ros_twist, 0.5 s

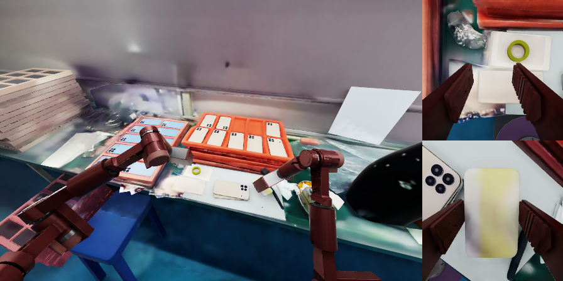R 596 -234 58, 31 16 -94, 45 -89 0, 54. L 666 151 131, 42 -9 -90, -20 -98 0, 39. Base. Camera 219 0 646, 77 0 -64, 0 -100 0

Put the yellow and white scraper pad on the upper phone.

right_twist: {linear: {x: 0.004, y: 0.083, z: -0.008}, angular: {x: 0.01, y: 0.07, z: -0.36}}
right_gripper: {position: 0.049}
left_twist: {linear: {x: 0.000, y: -0.001, z: 0.000}, angular: {x: 0.00, y: 0.00, z: 0.00}}
left_gripper: {position: 0.040}
cmd_vel: {linear: {x: 0.000, y: 0.000}, angular: {z: -0.003}}
